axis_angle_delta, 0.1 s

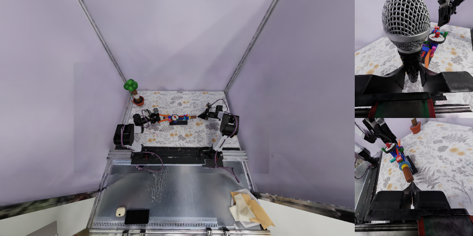R 353 -213 98, 26 96 -13, 88 -29 -38, 0. L 331 183 125, 54 -84 -4, -84 -55 1, 37. Camera -175 -4 972, 50 0 -87, 1 -100 0

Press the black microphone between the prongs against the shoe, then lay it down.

right position: -0.2 0.6 0.0; rotation: -0.23 0.86 -0.45 0.5
left position: 0.3 -0.5 0.1; rotation: 0.01 -0.78 0.63 0.6; gripper: 0.0
